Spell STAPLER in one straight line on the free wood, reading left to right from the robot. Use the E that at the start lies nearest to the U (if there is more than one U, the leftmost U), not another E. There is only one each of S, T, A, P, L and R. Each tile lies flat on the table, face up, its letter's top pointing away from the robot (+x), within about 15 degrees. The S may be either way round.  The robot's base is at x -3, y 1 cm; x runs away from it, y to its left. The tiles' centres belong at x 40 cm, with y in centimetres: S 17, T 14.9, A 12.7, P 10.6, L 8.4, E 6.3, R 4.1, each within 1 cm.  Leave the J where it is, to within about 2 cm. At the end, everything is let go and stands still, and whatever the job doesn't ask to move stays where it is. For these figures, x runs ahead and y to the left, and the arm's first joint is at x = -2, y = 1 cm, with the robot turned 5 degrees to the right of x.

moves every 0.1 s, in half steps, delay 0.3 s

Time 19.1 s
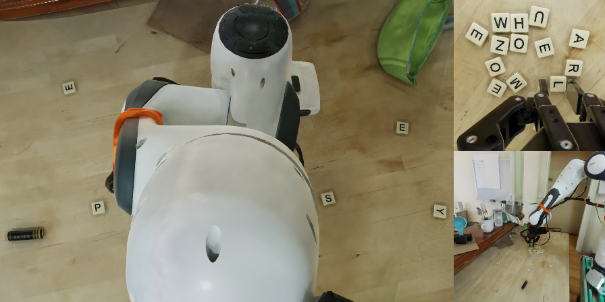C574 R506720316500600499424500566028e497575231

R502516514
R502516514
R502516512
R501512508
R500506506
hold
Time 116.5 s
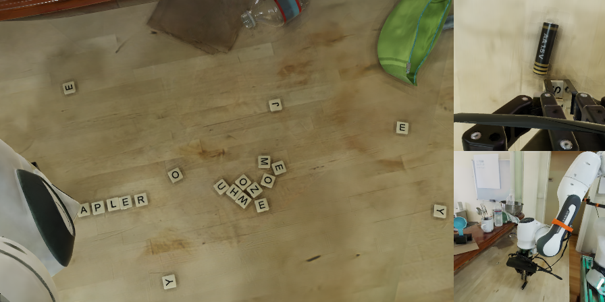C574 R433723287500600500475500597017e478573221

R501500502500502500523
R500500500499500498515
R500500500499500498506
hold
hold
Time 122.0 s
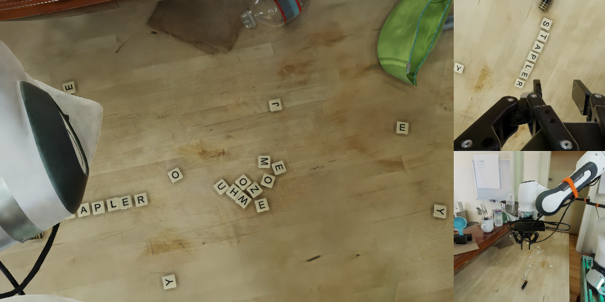C574 R447684295500600500442500582040e498566200

hold
hold
hold
hold
hold
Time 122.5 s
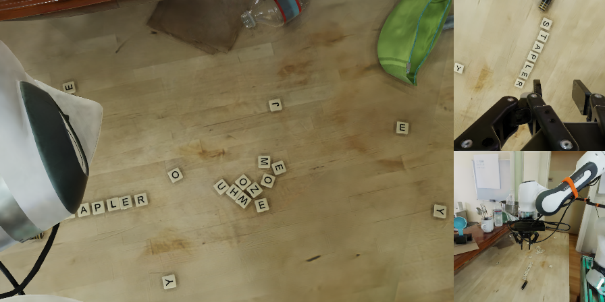C574 R447684295500600500442500582040e498566200

done
